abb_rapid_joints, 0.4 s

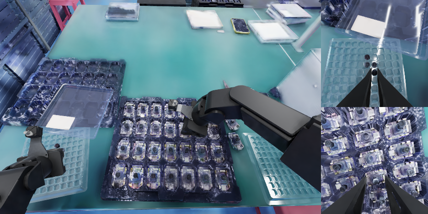R joints -65 19 87 -40 -54 47 38, 565 -126 38, 10 33 -94, 96 -28 0, 43. L joints 34 -42 -64 94 67 55 -33, 477 282 29, 58 10 -81, 17 -98 0, 12. Camera 330 -21 518, 55 -4 -83, -2 -100 3
T_ROB_R: MoveAbsJ [-64.8,19.4,86.9,-40.2,-53.8,46.6,37.9], vmax, fine, tool0;
T_ROB_R: g_MoveTo 42.9;
T_ROB_L: MoveAbsJ [33.9,-41.6,-64.1,93.5,67.2,54.9,-33.0], vmax, fine, tool0;
T_ROB_L: g_MoveTo 12.4;

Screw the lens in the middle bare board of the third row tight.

T_ROB_R: MoveAbsJ [-65.0,19.5,87.0,-39.6,-53.6,47.1,37.3], vmax, fine, tool0;
T_ROB_R: g_MoveTo 36.7;
T_ROB_L: g_MoveTo 6.5;
